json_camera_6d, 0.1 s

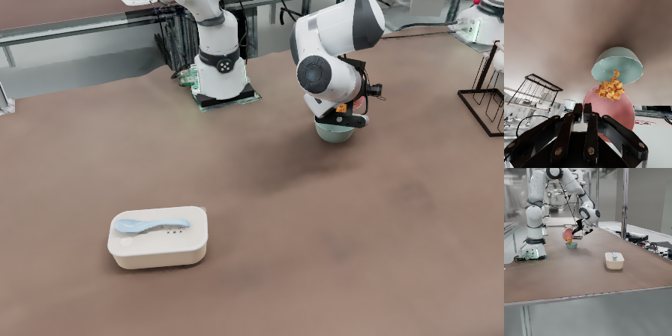R 290 -198 1195, 48 -6 88, -87 -14 47, 3. Camera 791, 0 -75 -66
{"arm": {"position": [0.290, -0.198, 1.195], "rotation": [-0.094, 0.988, 0.119, -0.874, -0.139, 0.466], "gripper": 0.003}}

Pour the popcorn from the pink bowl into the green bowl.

{"arm": {"position": [0.282, -0.170, 1.191], "rotation": [-0.015, 0.961, 0.276, -0.849, -0.158, 0.504], "gripper": 0.000}}
